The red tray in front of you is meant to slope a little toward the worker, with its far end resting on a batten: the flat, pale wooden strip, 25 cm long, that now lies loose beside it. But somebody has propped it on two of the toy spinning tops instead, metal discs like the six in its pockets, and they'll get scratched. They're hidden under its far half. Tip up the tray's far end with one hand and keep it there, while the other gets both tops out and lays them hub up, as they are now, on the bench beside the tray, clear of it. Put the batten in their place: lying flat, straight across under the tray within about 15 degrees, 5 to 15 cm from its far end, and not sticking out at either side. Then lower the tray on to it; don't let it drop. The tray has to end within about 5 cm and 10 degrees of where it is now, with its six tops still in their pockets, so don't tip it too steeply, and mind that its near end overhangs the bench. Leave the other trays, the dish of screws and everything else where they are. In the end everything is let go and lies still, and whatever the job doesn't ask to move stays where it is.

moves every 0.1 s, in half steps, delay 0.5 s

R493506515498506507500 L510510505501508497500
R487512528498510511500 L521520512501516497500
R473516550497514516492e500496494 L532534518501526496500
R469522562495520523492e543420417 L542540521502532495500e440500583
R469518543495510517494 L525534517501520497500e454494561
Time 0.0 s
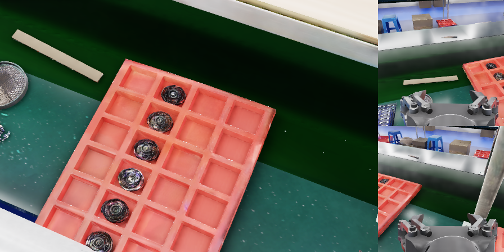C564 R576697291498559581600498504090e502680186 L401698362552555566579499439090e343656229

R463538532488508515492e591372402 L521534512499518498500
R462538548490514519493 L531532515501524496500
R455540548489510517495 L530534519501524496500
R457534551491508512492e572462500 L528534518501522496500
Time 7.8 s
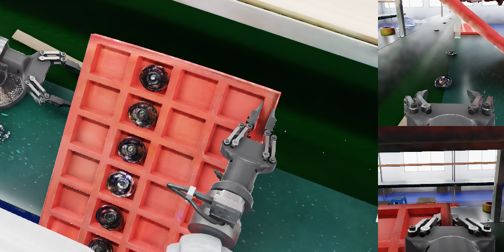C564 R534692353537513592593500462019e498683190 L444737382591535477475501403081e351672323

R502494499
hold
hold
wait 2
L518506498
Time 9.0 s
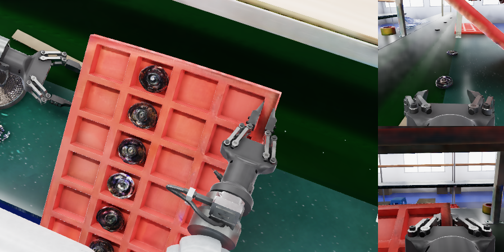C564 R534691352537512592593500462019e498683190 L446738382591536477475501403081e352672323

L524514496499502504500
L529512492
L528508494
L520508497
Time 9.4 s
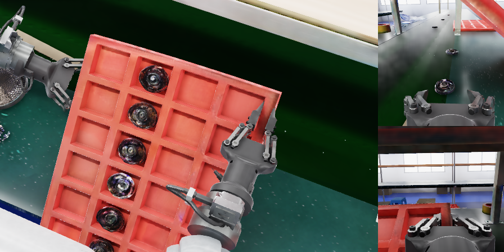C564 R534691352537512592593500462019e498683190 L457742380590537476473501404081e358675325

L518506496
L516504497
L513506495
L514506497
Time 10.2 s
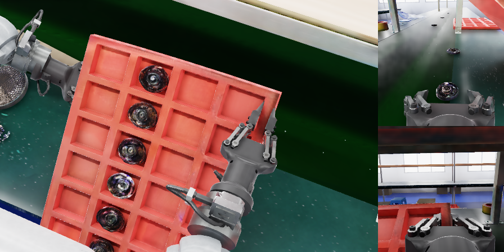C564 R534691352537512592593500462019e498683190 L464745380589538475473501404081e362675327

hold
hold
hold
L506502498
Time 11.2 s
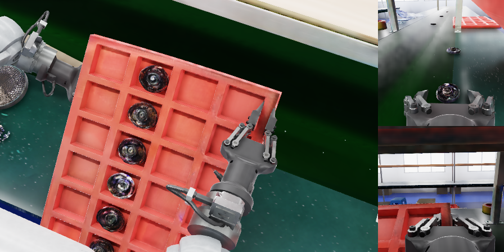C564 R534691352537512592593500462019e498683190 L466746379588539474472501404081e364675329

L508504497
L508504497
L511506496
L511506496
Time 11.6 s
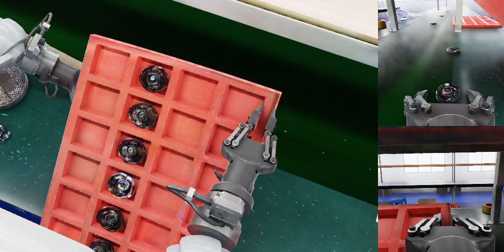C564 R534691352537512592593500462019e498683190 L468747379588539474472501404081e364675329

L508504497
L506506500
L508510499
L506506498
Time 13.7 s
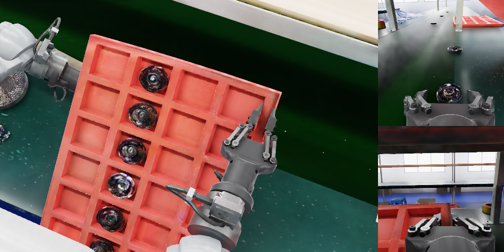C564 R534691352537512592593500462019e498683190 L471750378589538474472501404079e368677329

L498500501500500500460
L498500501500500500460
R506506492500502500490 L482486504
R511510483501504502490 L467470508
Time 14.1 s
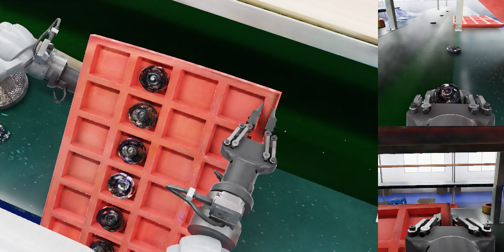C564 R534691352537512592593500462019e498683190 L471750377589539474472500404049e367677329

R516518473501506504490 L447472500502498499490
R518522468502508506490 L439480483502496499490
R516524469500508506490 L438492475
R516526467500508506490 L442492474500496500490
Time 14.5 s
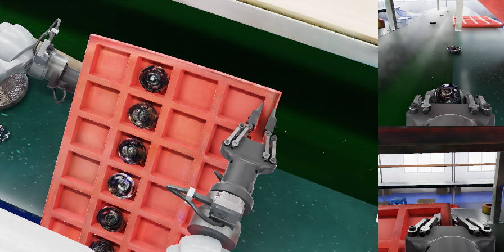C564 R534691352538512592593500462019e498683189 L471749377588539474472500404049e366677328

R517526464502508506490 L440492475
R518528462500508506490 L434498470501496502490
R518532460500508506490 L435496472
R519530457500508506490 L436496468500496500490
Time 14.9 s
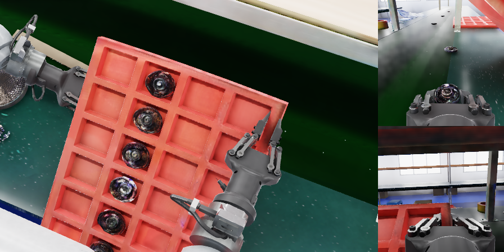C564 R537693347541511591591503459019e496681186 L460745376589539476474501403049e356673325

R518534455500508506490 L435498472
R516532456500510506490 L442516474500496500490
R513536459498510507490 L453528481
R510540462498508507490e502482482 L460532482
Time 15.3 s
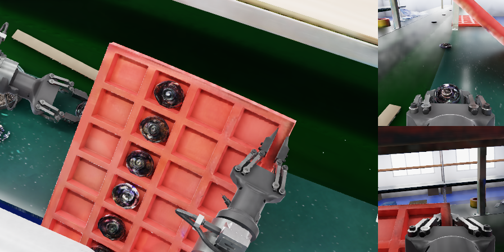C564 R541696341545511589588507454019e493677182 L447745372589540479477501403049e345669319

R505538471496504508490e512486485 L471520491e498508484
R500540475494502506490 L489508498e502510487
R498544471494504506490
R500548470494504506490
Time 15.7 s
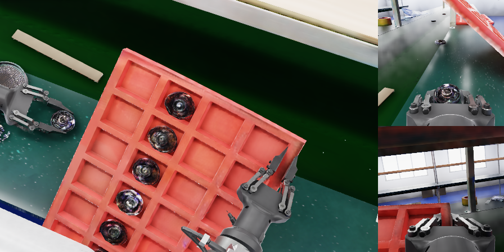C564 R545699333550510586585511449019e491674179 L435746366590540481479501402049e337665313

R499548473494502506490
R496548476492502507490
R495550479492502507490
R495550479492502507490e511490490
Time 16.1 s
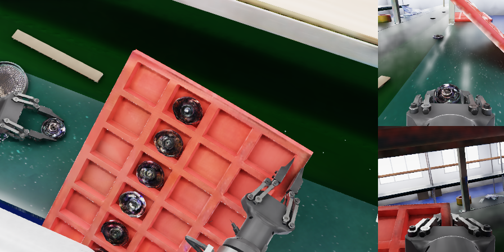C564 R547700329553509584583515446019e491672177 L430749365590541482480501402049e337666311

R495552479491502505490e513490489
R493552479489500506490
R493554479489500506490
R491552480490500508490
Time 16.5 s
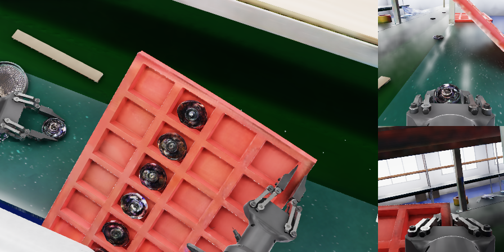C564 R548701326555508583581517444019e491671175 L430749365590540482480501402049e337666311

R490552482489500506490
R488550485489500506490
R489550487489500506490
R489550487489498506490
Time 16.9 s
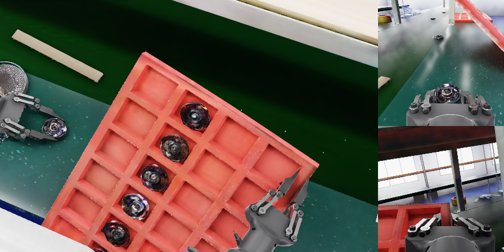C564 R549701325556507582581518443019e492670175 L430749365590540482480501402049e337666311

R487550488489498506490
R487550488489498506490
R487550488489500506490
R487550488489500506490
R487550488489498506490 L500500500500500500514
R487550488489498506490 L500500500500500500514
R487550488489498506490 L500500500500500500512
R487550488489498506490
R487550488489498506490
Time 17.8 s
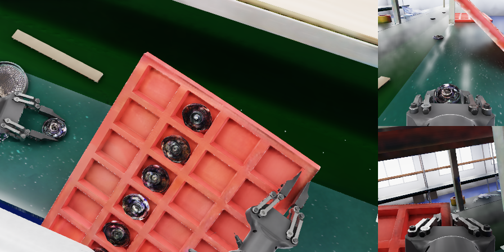C564 R549702324557508582580518443019e492670174 L430749365590540482480501402049e337666311

R487550488489498506490
R487550488489498506490
R490540491491498505490 L500476500
R492532494493498505490 L500452500
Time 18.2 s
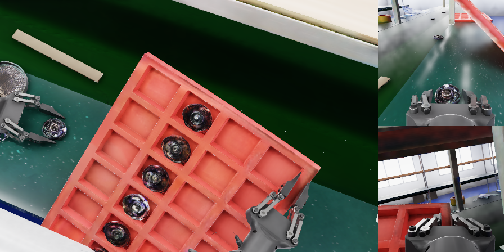C564 R549702324557508582580518443019e492670174 L430749365590540482480501402061e337666311

R495524498495500504490 L529454503500502500500
R498514501 L560472502499506498500
R499508504496500501490 L570480499501506497500
R499504504 L568488501501506497507
R502498506500498500490 L570496501501508497507
R502494506 L577498500499508496505
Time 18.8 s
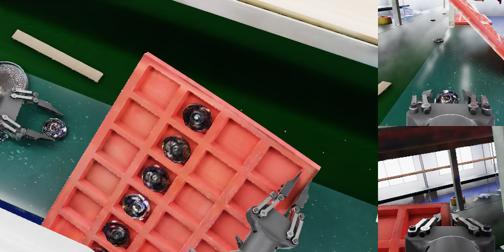C564 R549702324556508582580518443019e492670174 L431744365590541482480500402061e335664311

R502494506 L550500504e535526509
R502494506 L550500504499504498500e537526508
R502494506 L561500504501504497500
R501494504 L575498503501506497500
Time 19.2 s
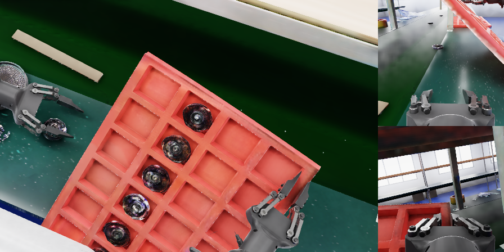C564 R550702324557509582580518443019e492670174 L444741365589540478476500403065e339667313

R501494504 L550500504
R502494506 L548500504499504498506
R502494506 L558502503499506498506
R501494504 L577500500499508498505
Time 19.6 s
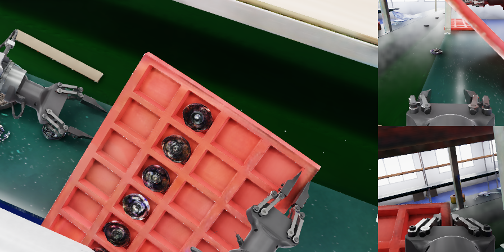C564 R550702324556510582580519443019e493670174 L456742364589538474472500404068e347673316

R501494504 L550500504
R502494506 L548500504499504498500
R502494506 L558504503499504498500
R501494504 L577500500499506498500
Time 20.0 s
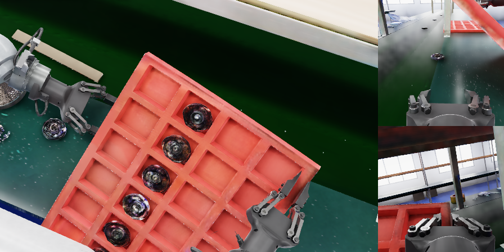C564 R550702324556510582580519443019e493670174 L467742365588537471469500405071e356677319

R501494504 L550500504
R502494506 L547502502500504500506
R502494506 L558506496500504500506
R501494504 L576502492499506498500
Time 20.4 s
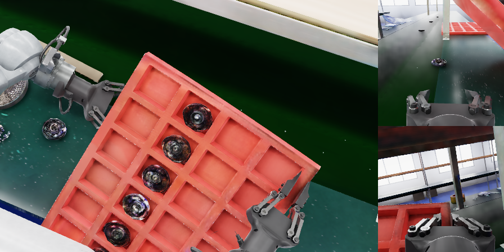C564 R550702324556510582580519443019e493670174 L479742365587536467465500406074e365679323

R501494504 L548502498
R502494506 L545506495
R502494506 L555510487502502499500
R501494504 L570504477
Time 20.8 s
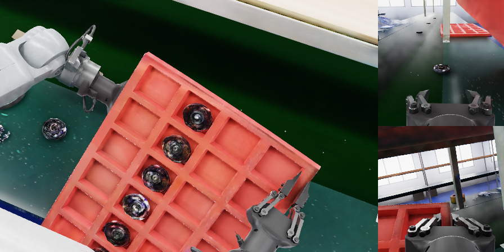C564 R550702324556510582580519443019e493670174 L491742364587535464462500408077e375681327

R501494504 L549502489
R502494506 L535506492
R502494506 L531508491
R501494504 L533504486
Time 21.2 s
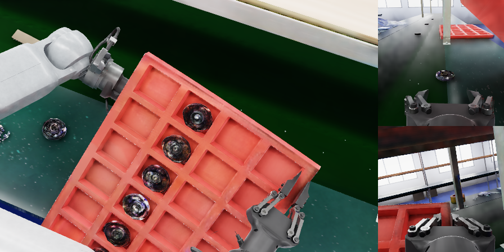C564 R550702324556510582580519443019e493670174 L503743362586535462460500408079e385682329

R501494504 L526504489
R502494506 L521504493
R502494506 L515504495
R501494504 L514502497
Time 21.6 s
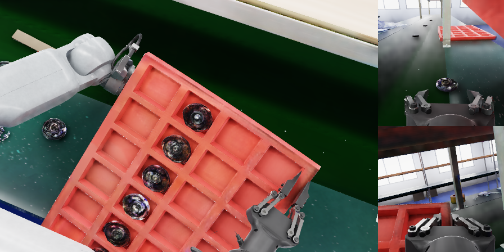C564 R550702324556510582580519443019e493670174 L513744359586534462459501409079e392683329

R501494504 L510500499
R502494506 L510500499
R502494506 L510502499e507492513
R501494504 L512502498e507490514
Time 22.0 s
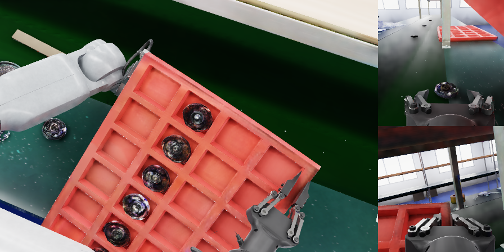C564 R550702324556510582580519443019e493670174 L518745357586534462459501409079e396683328

R501494504 L506502498
R502494506
R502494506
R501494504
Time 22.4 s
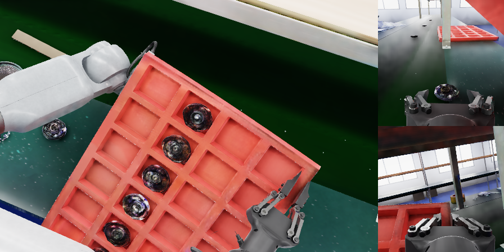C564 R550702324556510582580519443019e493670174 L520745356586534462459501409079e397683328

R501494504
R502494506
R502494506
R501494504
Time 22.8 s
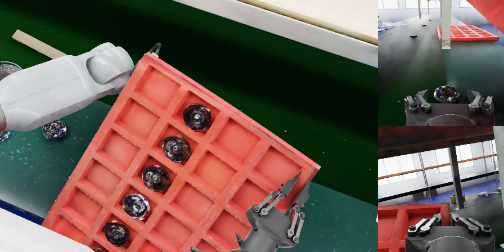C564 R550702324556510582580519443019e493670174 L521745355586534462459501409079e398682330

R501494504
R502494506 L513508495
R502494506 L524516489
R501494504 L526522484498502501491
R501494504 L518524490498502501491
R502494506 L507516495500500500460
R502494506 L501508497500500500460
R501494504 L501504497500500500460
R501494504 L501502496500500500460
R502494506 L501502496500500500460
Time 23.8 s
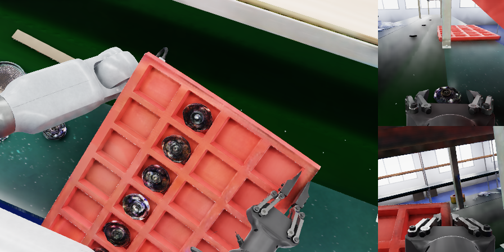C564 R550702324556510582580519443019e493670174 L525748354586534461459501409075e402682329

R502494506 L501502496500500500460
R501492504504500499490 L481490507
R501490502 L463476515
R500490500 L444474526e441490514
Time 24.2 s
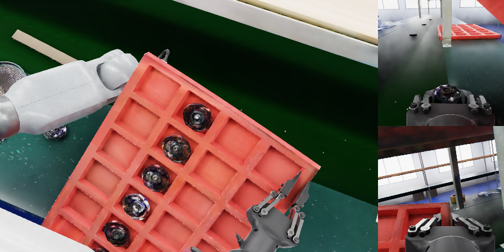C564 R550702324556510582580518443019e493670174 L526749354586534462459501409053e403682329

R500488500503500497490 L437478525500498500490e439490513
R500488500 L433488521
R499494498504500499490 L435490521501498502490
R499496498 L434492523
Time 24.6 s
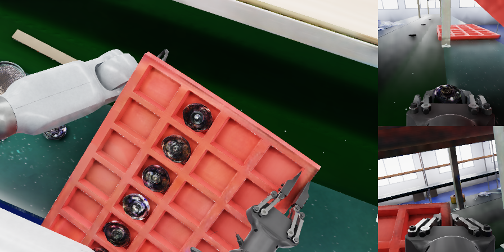C564 R550702324556509582580519443019e492670174 L523748354586534461459501409053e401682330

R499500498 L430494523501498502490
L457496515
L456496513500498500490
L445494517500498500490
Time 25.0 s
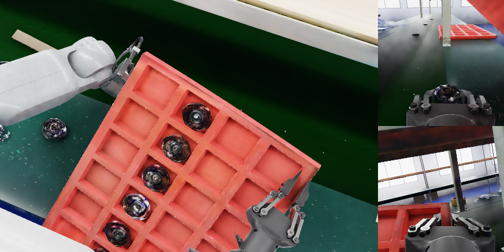C564 R549700324556507582580519443019e492669174 L511745359586535463460500408053e389681331

L425500527501496502490
L457498515e473500488
L458498513502498499490e476500487
L447494517502496499490
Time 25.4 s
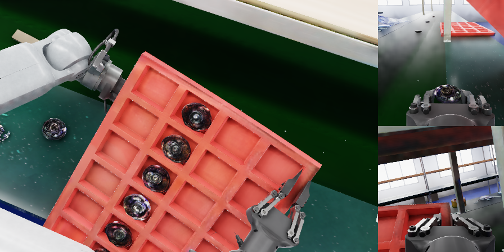C564 R549700324556506582580519444019e492669174 L499744363586536464461500408052e380679331

L426496526
L455498516
L457498517501498502490
L443496518
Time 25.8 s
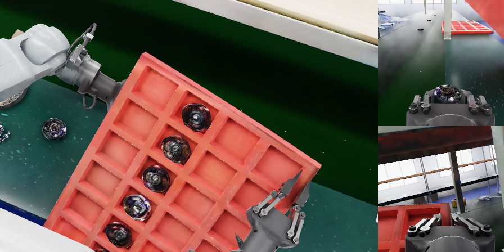C564 R549700324556506582580519444019e492669174 L488744367586537465463500407052e373678330

L425498527501496502490
L455500518
L455500516501496502490
L443496518
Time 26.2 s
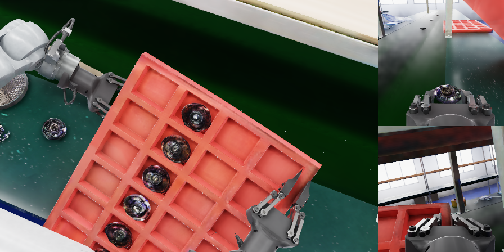C564 R549700324556506582580519444019e492669174 L478744370587537467464501407052e367676329

L425498527501496502490
L454500519
L455500516
L445498517501498502490
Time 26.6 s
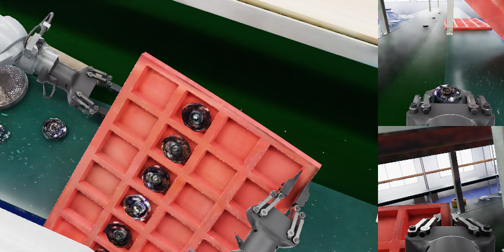C564 R549700324556506582580519444019e492669174 L467743374587538469466500406052e362674329

L435500525501494504490
L452498519
L467510509e493486511
L474518509e501488515
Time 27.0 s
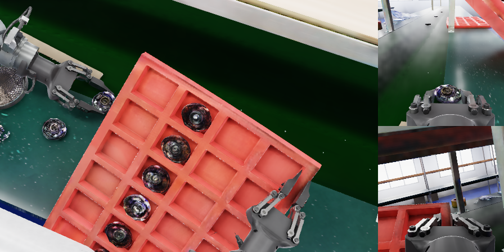C564 R549700324556506582580519444019e492669174 L456743378587539470467500405052e357672328

L474522509
L479516507
L489512506
L493508505
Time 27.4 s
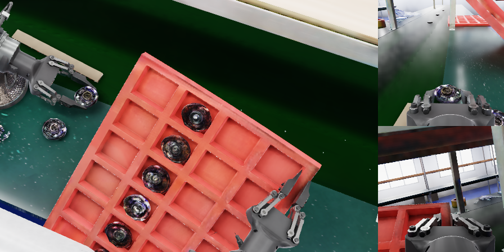C564 R549700324556506582580519444019e492669174 L446743381587540472469501405052e354670328

L493506505
L493506505
L495506504e499490509
L494506502e497490510
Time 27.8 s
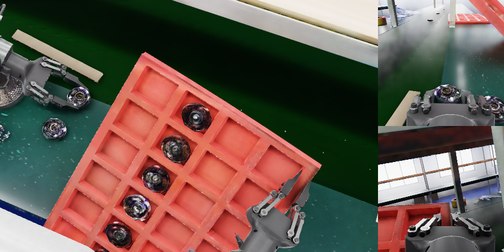C564 R549700324556506582580519444019e492669174 L441747383587541472470500405052e355669330

L491508503
L492504503
hold
hold
